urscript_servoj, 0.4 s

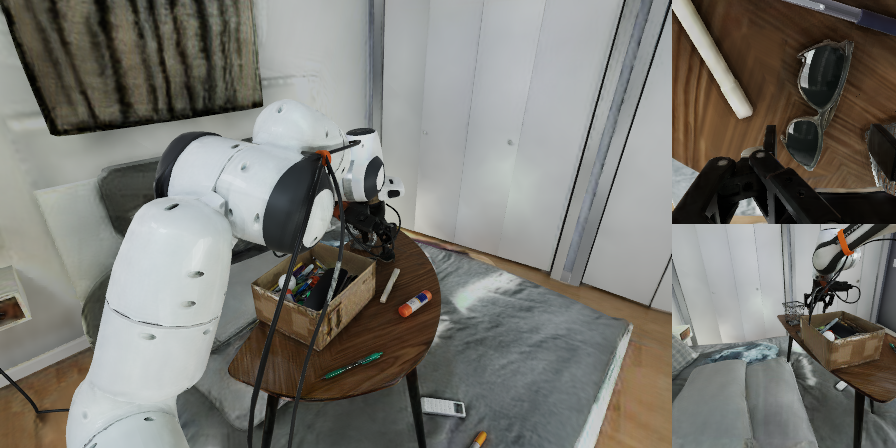R joints -17 23 28 -96 -17 131 27, 712 82 73, 19 0 -98, 16 99 3, 70. Camera -52 -343 590, 72 53 -45, 57 -82 -5
servoj([-0.3004, 0.4023, 0.4884, -1.6817, -0.3042, 2.2839, 0.4760])
rq_move(56)

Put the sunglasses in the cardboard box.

servoj([-0.2573, 0.4533, 0.4568, -1.6455, -0.3688, 2.2885, 0.5256])
rq_move(55)
